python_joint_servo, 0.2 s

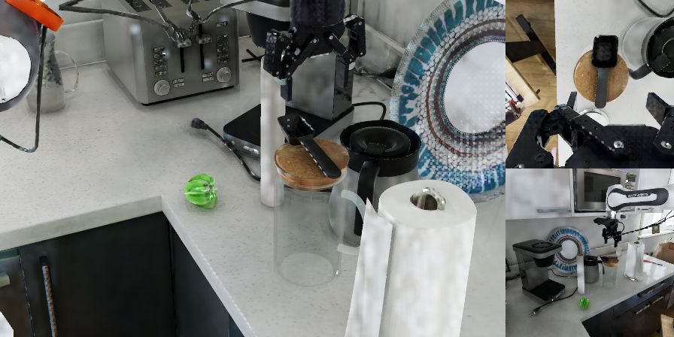R joints -9 3 -13 -88 1 92 97, 536 -212 316, 0 0 -100, 86 -50 0, 88. Camera -413 -708 841, 72 46 -52, 53 -85 0
arm.servo_j([-0.155, 0.050, -0.231, -1.543, 0.011, 1.605, 1.698])
arm.gripper.move(0.088)

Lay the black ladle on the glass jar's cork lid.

arm.servo_j([-0.157, 0.043, -0.231, -1.551, 0.014, 1.609, 1.694])
